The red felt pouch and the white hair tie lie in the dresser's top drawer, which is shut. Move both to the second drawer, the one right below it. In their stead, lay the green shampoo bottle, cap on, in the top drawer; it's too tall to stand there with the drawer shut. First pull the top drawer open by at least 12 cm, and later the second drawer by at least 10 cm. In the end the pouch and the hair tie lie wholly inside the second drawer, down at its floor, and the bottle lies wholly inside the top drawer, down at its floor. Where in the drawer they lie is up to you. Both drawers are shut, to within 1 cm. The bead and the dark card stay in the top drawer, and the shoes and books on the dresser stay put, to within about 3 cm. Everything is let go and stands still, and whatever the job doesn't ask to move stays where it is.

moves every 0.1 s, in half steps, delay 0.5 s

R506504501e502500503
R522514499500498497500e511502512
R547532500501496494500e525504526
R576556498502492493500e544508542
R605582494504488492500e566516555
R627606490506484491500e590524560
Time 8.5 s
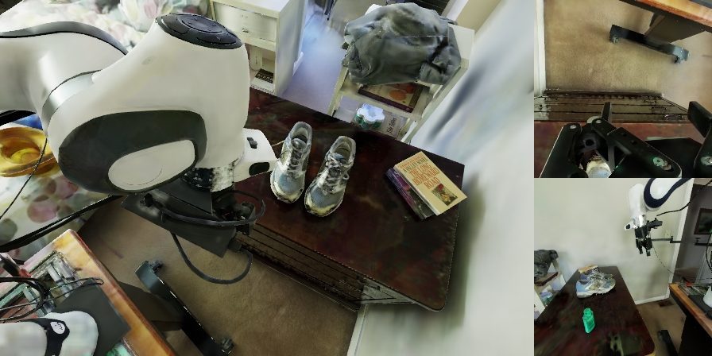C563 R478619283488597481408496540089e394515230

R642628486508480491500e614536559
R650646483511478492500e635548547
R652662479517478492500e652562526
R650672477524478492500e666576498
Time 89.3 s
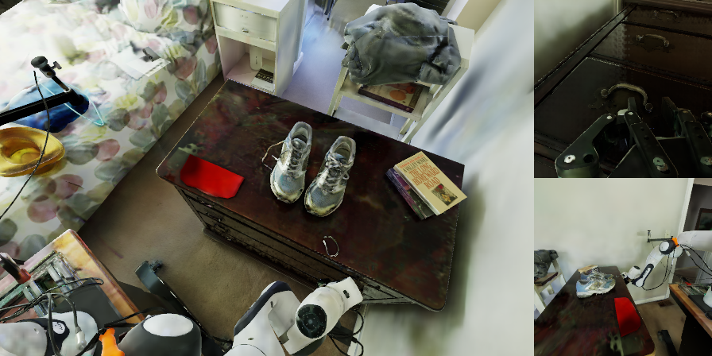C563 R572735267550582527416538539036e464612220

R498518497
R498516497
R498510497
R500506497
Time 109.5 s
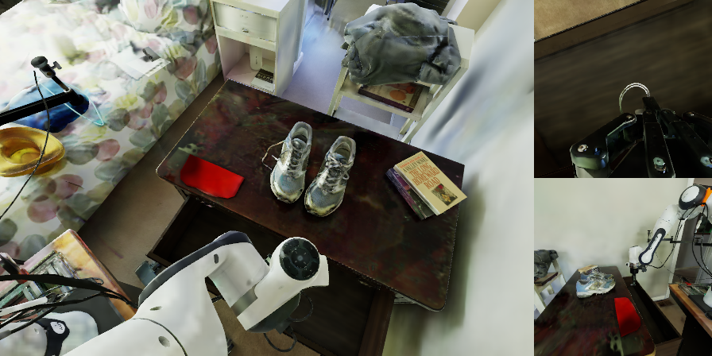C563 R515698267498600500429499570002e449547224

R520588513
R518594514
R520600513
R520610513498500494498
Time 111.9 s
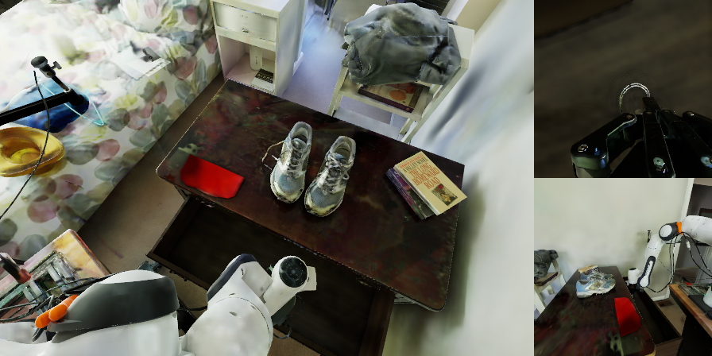C563 R517745268498600500430498571002e465585231

R503524508
R502520506
R501516504
R502508503
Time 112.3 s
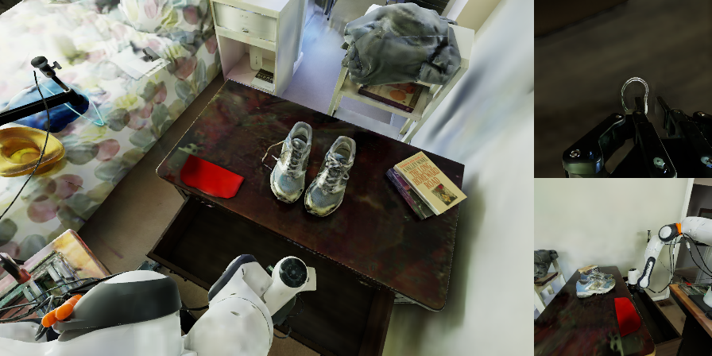C563 R517746268498600500430498571022e465587232

hold
R503496498
R500496497
R498496497
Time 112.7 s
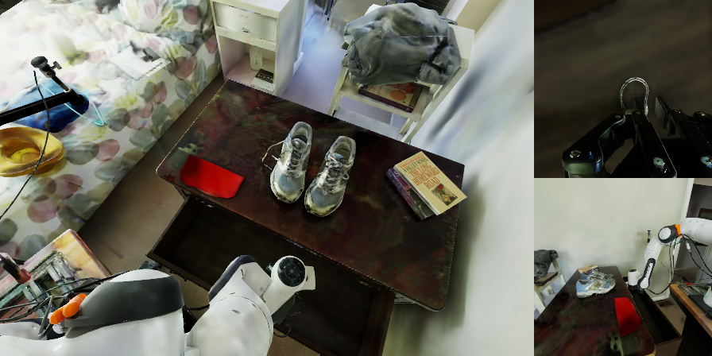C563 R517749269499600500429499571022e466589232

R496496498
R497496500
R497496500
R497496500
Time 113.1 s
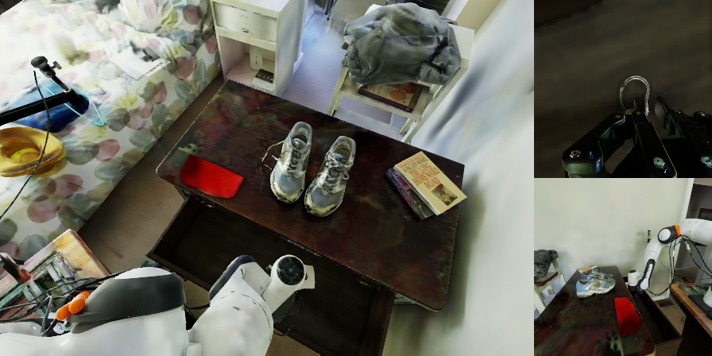C563 R518750269500600500429500571022e466590233

R497496500
R497496500
R497496500
R497496500
R497496500
R497496500
R497496500
R494460499
R493424500
R479386508
R464362512
R446352515
R432350516
R425352513
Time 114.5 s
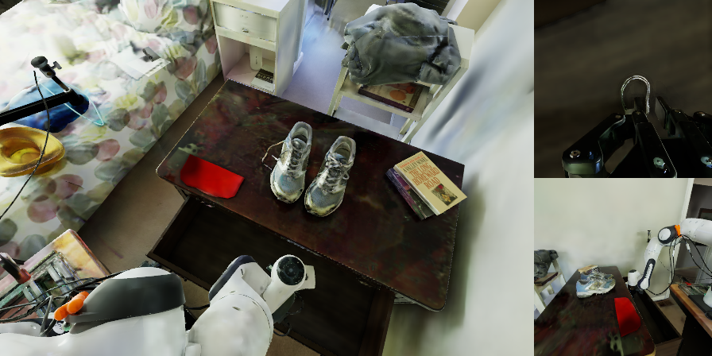C563 R518747269501600500429500570022e465586233

R423352510495502504500
R424354509495502504500
R426352508495502504500
R426354511496502505500
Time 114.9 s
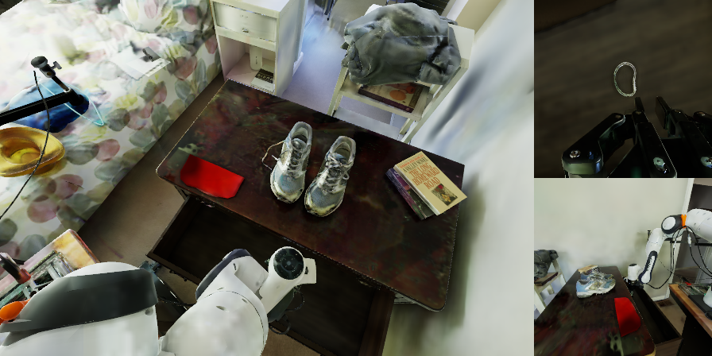C563 R515728273502600501429500570022e461570232

R427354512496502505500
R424358515497502502506
R422360516497500502506
R418364517497498502511
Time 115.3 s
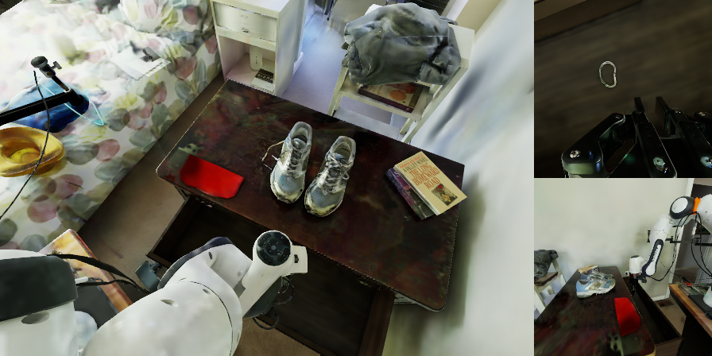C563 R506708277502600501429501570022e452552231

R416366518497498502506
R418368517496496501511
R419368518494496499506
R445404506495496496505
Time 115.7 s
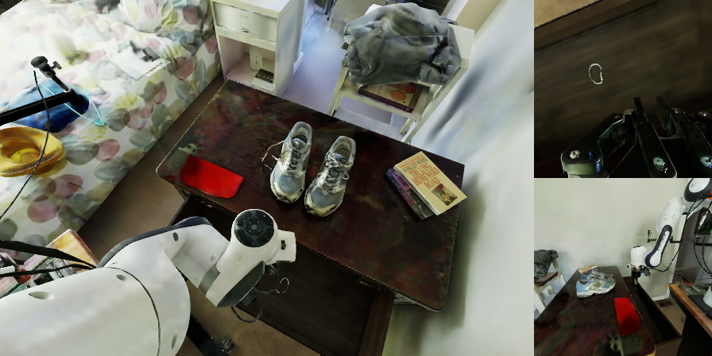C563 R495688282501600501430500572028e438536231

R472436496495496496500
R492466489496496498500
R502482493
R508488501
